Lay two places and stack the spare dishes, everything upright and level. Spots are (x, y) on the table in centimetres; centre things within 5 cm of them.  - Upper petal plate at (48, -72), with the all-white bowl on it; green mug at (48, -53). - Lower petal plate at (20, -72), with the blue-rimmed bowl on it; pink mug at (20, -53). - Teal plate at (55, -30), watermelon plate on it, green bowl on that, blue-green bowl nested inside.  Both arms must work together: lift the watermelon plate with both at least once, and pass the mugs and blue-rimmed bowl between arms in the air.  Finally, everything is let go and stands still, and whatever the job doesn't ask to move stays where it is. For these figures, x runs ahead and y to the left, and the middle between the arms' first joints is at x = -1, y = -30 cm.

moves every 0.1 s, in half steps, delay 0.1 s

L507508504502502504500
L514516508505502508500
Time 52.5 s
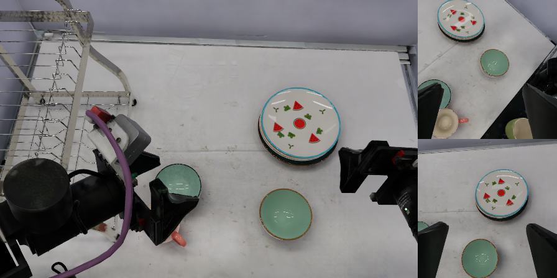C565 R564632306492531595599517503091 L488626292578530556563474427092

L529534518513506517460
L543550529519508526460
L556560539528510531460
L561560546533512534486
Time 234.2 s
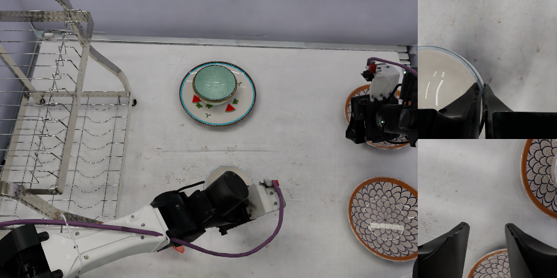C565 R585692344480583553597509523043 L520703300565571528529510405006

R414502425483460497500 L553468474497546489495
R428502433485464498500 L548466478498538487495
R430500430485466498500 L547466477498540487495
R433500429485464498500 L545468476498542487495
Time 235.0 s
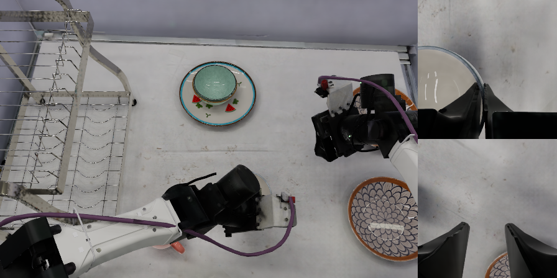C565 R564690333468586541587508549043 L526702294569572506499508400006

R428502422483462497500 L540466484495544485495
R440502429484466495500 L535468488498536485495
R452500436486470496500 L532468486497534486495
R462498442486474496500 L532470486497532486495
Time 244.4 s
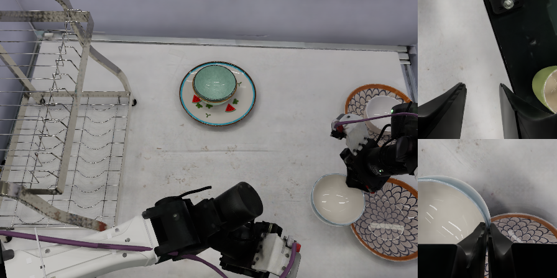C565 R578696315463590523570510571003 L526684270573564476466503406040

R565508478499488506497 L460556438490478505500
R554508481497490505497 L466548449491480506500
R551508484499488506497 L471540455492480505500
R551508484499486506497 L473540463492478505500
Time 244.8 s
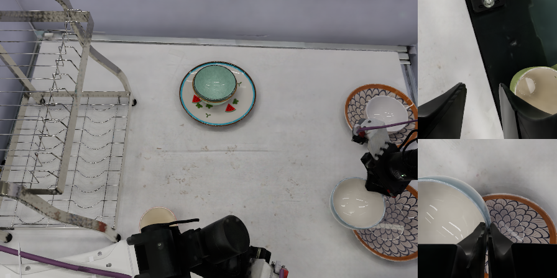C565 R589698313464590523570510571003 L522687259574563477470501405040

R566512484500488507497 L466552456491476506500
R549510485499490506497 L471546466491480506500
R547514484500490507497 L478540478494482506500
R547514484500488507497 L485534491495482504500
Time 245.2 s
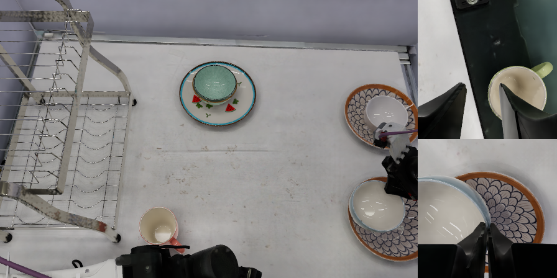C565 R601700312464590523569509572003 L518690251575562478473498404040

R561520483500490507497 L483538490497482505500
R546514486499492506497 L481538493496486507500
R536522487499492506497 L484532500499486506500
R526524488499490506497 L488528509499488506500
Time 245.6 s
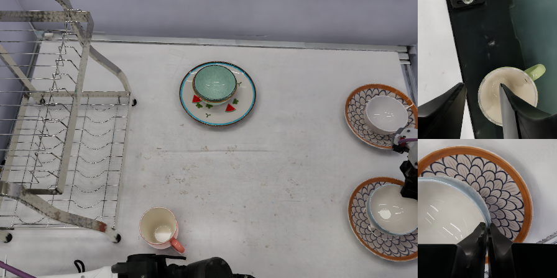C565 R611704311464590523569509572003 L517691249576561479476497403040

R529530487499492506497 L488530509500488507500
R525524489499494506497 L487532511499490509500
R513524494500494504497 L488532509499490509500
R504522498501494503497 L489528507498492508500
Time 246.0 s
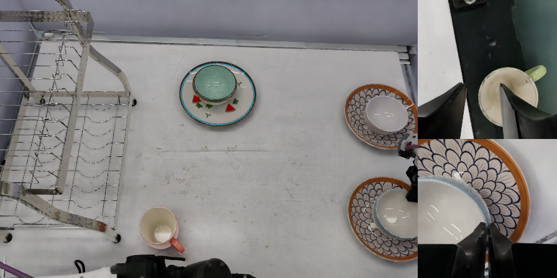C565 R616709310462590522567511573003 L517692249577561481478497402040

R499522497501496503497 L492520505500494504500
R496526491500496504497 L498510503
R492528486497496505497
R488526481495498509497
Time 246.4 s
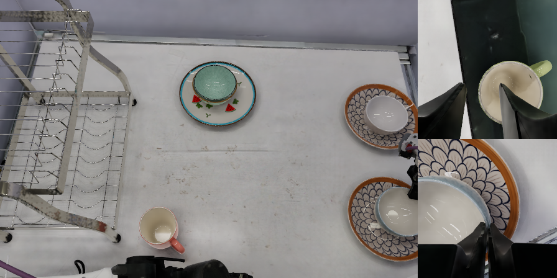C565 R618711312464590524566507575003 L516695250575563483482496402040

R486528480495498509497
R485528482495498509497
R484530481495498509497
R481524481495498509497
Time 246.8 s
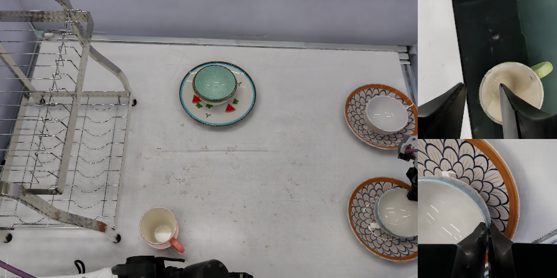C565 R619713312464590524566506575003 L516695250576563484482496402040

R482518480495498509497
R482518480493498508497
R482518480492498509497
R482518480492498509497
R482518480492498509497
R482516480493498508497
R483514482493498508497
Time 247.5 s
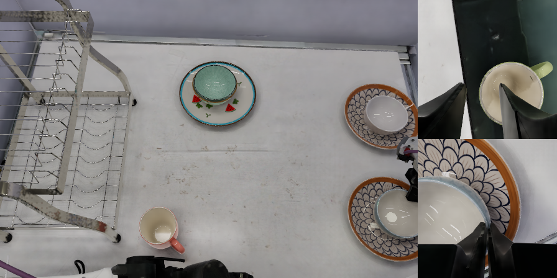C565 R618714312463590524566507575003 L516695250576563484482496402040

R488508488496498507497
R488508488496498507497
R488508488496498507497 L500506500500500500490
R488508488494498506497 L500512500500500500490
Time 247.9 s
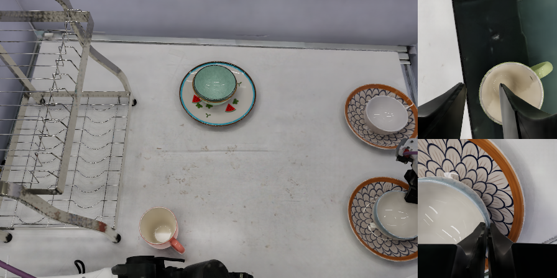C565 R618715311463590524566508575003 L516695250576563484482496402039

R488508488495498504497 L497528501500498500492
R488508488495498504497 L497544501
R488508488495498504497 L496552500
R488508488495498504497 L500550500
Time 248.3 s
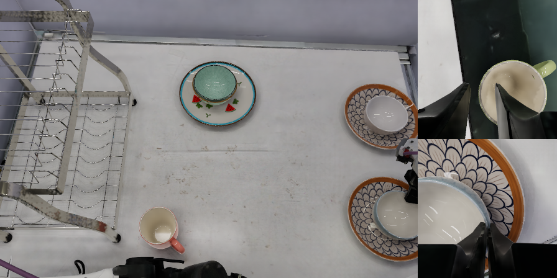C565 R618715311462590524566508575003 L515699250576563484482496402031

R488508488495498504497 L503536502
R488508488495498504497 L506526501
R488504488495498504497 L506514501
R488498488494498506497 L506508501
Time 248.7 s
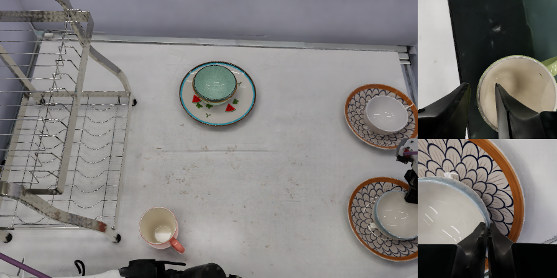C565 R618715311462590524566508575003 L515704250575564484482496402031

R488498488495498504497 L502506501
R488498488495498504497 L500508500
R488498488495498504497 L497510501
R488498488495498504497 L497510501
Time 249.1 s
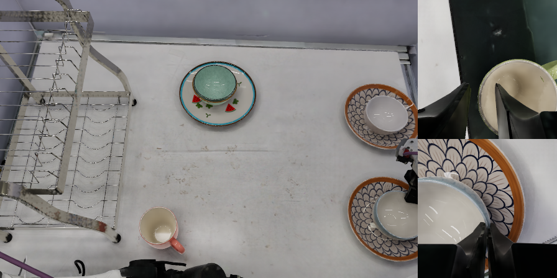C565 R618715311462590524566508575003 L516704250577562484482497402031

R488500488495500504529 L497510501500496504482
R490502489495500504529 L499506502499496502482
R490502489495500504525 L499502502499498502475
R497496498 L499500502500498500486
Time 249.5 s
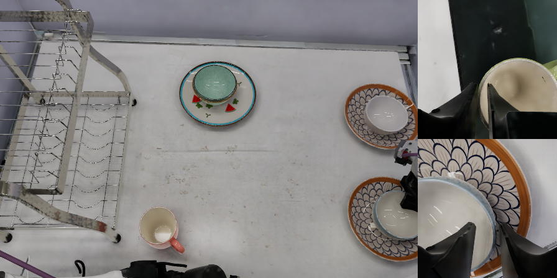C565 R617715310461589522565510575030 L516705250576563484483496402011

R502494501 L499498502500498500493
R501494503 L500498500500500500495
R501494503 L500498500500500500495
R502494504 L500498500500500500495
R502486504 L500488500
R504476505 L500476500
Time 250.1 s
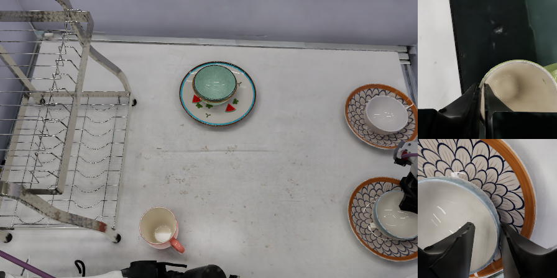C565 R616716309460589521565512575031 L516705250576563485484496401006

R505454508 L502458515500496500495
R510430511 L505438531500490500495
R506416513505498499500 L515430556499484497495
R497410510506498501500 L526424581500476493495
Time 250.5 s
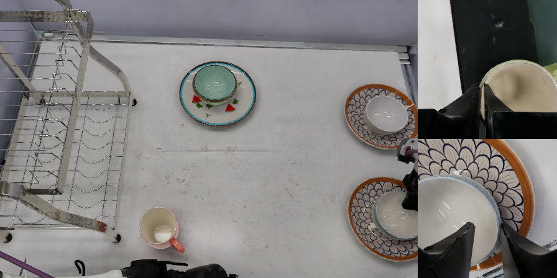C565 R616711309459589520565513575031 L514705251573567486485495401006

R489418503506498501500 L532424582501476487495
R468426502510496506500 L534434586501476487495
R454432503513494510500 L535446584502478489495
R443434505518492513500 L536454594501474491495
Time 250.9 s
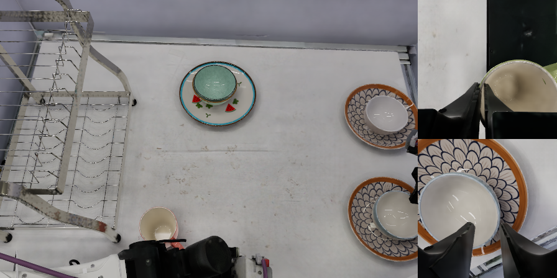C565 R615703310457588520565514575031 L516699264575566496499496400006

R454446510517492510500 L532456571501482491495
R442452514521490512512 L534450572503480488495
R431458514523490516512 L535448577503480488495
R412460514527488521509 L541446595503474488495
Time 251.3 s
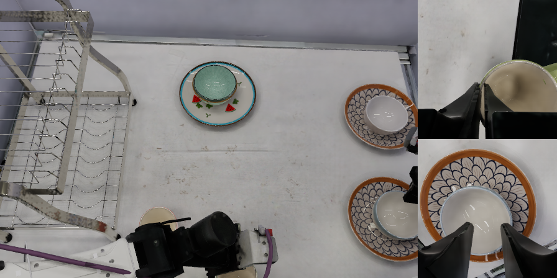C565 R609697310451584523562515577038 L518699274573568504510496401006

R427468509522490518500 L536448580503478488495
R424470510524490519500 L534446579504478486495
R422472513524490522500 L533446581504478486495
R407472511527488525500 L539444598504474486495
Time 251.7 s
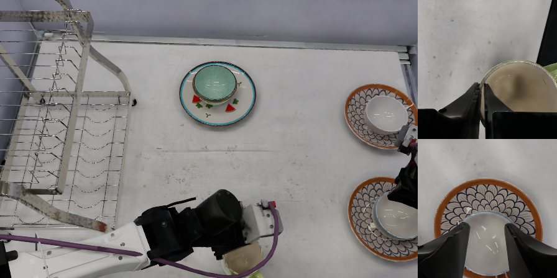C565 R598694310442577527557514581042 L520698285572568513521496402006

R430472516525490517500 L535448582504478486495
R432470520528490519500 L534448583504476486495
R428470522530492520500 L532446582504476486495
R411472519529490525500 L539442601504472486495
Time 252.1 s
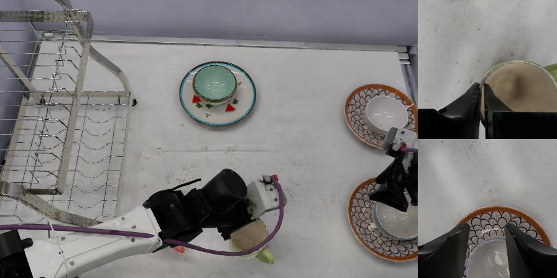C565 R587692310433568529551514585042 L522697296570568521532496405006

R430472519526492518500 L533444585506476487495
R431468521528492519500 L529444588506476487495
R428468522528494524500 L527446587504476489495
R417472518526492527500 L532446599504472489495
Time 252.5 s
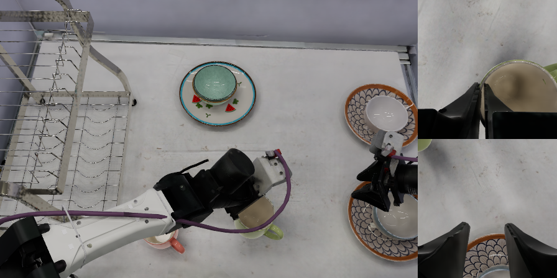C565 R577690311426559531545510589042 L525695307567568529542497410006

R431470517523494523500 L527448587506476487495
R441468520523496521500 L521448578507478488495
R448470520521498520500 L519450565507482488495
R447474517519496519500 L522446567507482488495
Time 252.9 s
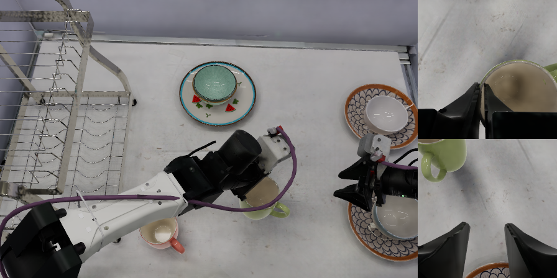C565 R567689311419550532540507591042 L527695317564568536552497415006

R453474516517498518500 L523446566506482487495
R462472517517498515500 L519448558506484487495
R469474516515498514500 L517450550506488487495
R472476516514498511500 L514450543507490488495
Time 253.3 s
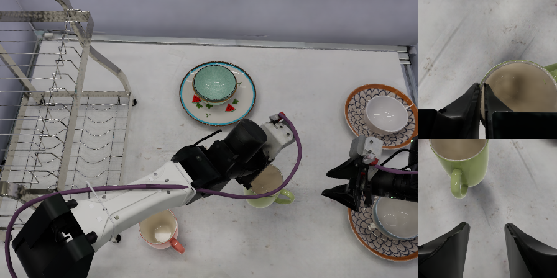C565 R561688312416544532538506592042 L529694324561568541558497418006

R474478512514498511500 L515450542507490488495
R473480510513498510500 L516450543507490488495
R473476510514498511500 L517448545507490488495
R475476511513498510500 L516448543507490488495
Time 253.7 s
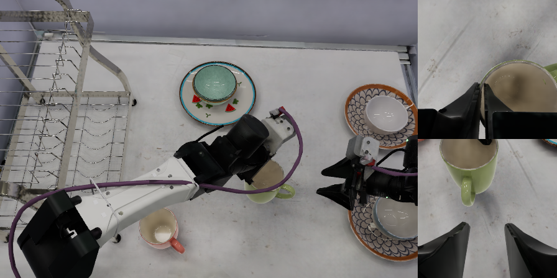C565 R558687312414540533537504593042 L530694326559568543560497420006

R480478509511498509500 L513450536507492488495
R487480511510498506500 L512452531507494488495
R490482508509498505500 L511452525507496488495
R490482505509498505500 L512452526507496488495
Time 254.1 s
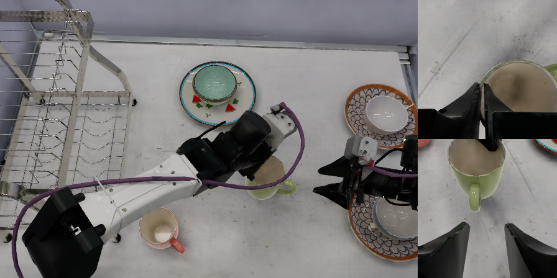C565 R557687313414538533537503593042 L530694328558568544562498421006

R490484505509498505500 L512450526507496488495
R491484504507498504500 L512450526508496486495
R493490503505498503500 L512454523507496488495
R498494503 L510468515506498490495
